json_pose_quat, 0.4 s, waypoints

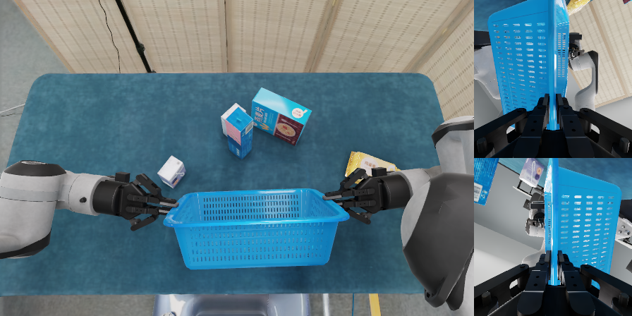R 363 -243 201, -11 99 -5, -88 -12 -46, 8. L 350 121 209, -18 -98 1, 87 -15 47, 8. Camera 209 -27 830, 38 0 -92, -1 -100 0
{"right": {"position": [0.363, -0.243, 0.201], "rotation": [0.568, -0.638, 0.340, 0.392], "gripper": 0.008}, "left": {"position": [0.350, 0.121, 0.209], "rotation": [0.575, 0.631, 0.308, -0.420], "gripper": 0.008}}

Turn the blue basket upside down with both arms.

{"right": {"position": [0.353, -0.245, 0.202], "rotation": [0.516, -0.520, 0.453, 0.508], "gripper": 0.000}, "left": {"position": [0.344, 0.118, 0.222], "rotation": [0.540, 0.501, 0.438, -0.516], "gripper": 0.000}}
